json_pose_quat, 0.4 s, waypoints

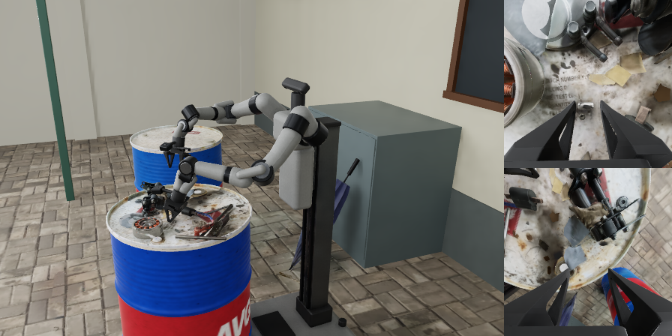R 503 -255 136, 19 17 -97, 64 -77 0, 62. L 592 4 16, 26 -23 -94, -62 -78 1, 39. Base. Camera 932 1631 824, -37 -86 -34, -92 39 0
{"right": {"position": [0.503, -0.255, 0.136], "rotation": [0.045, -0.932, -0.339, -0.120], "gripper": 0.062}, "left": {"position": [0.592, 0.004, 0.016], "rotation": [0.064, 0.930, -0.322, 0.164], "gripper": 0.039}, "base": [0.000, 0.000, 0.000]}

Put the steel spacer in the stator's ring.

{"left": {"position": [0.596, 0.006, 0.014], "rotation": [0.062, 0.931, -0.320, 0.168]}}
